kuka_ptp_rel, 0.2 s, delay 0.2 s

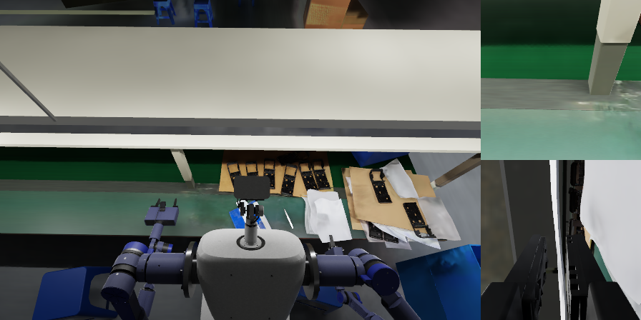R joints -105 51 80 -104 49 -56 70, 216 -461 84, 100 -1 -2, -2 0 -100, 9. L joints 73 93 -79 -123 23 29 -17, 375 432 194, 93 1 -38, 1 -100 0, 82. Camera -94 32 1398, 52 0 -85, 1 -100 0

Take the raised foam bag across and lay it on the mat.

R: PTP_REL {A1 7.45, A2 -0.99, A3 -7.60, A4 -4.54, A5 -6.47, A6 7.94, A7 1.67}
R: GRIP(0.0)
